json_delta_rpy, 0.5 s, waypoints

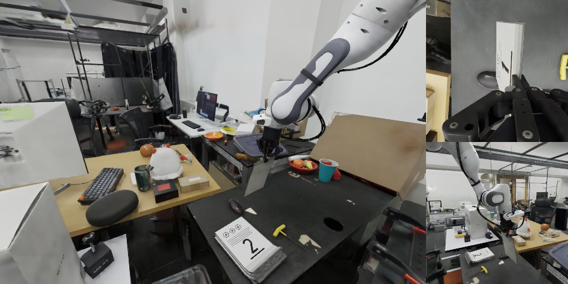R 625 -46 257, 11 0 -99, -99 8 -11, 3. Camera 241 588 615, 72 -60 -36, -64 -77 0

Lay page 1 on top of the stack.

{"arm": {"position": {"x": -35.9, "y": 208.5, "z": 1.8}, "rotation": {"roll": -0.8, "pitch": 1.1, "yaw": 0.0}, "grip": 0.00}}
